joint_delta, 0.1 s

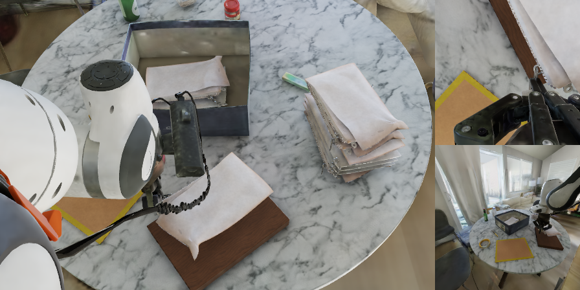R joints -6 -12 8 -161 4 150 -103, 371 10 114, 0 1 -100, -98 -18 0, 1. Camera -10 -192 869, 55 10 -83, 5 -99 -9

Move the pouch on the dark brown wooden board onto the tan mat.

R501501503509500493515499
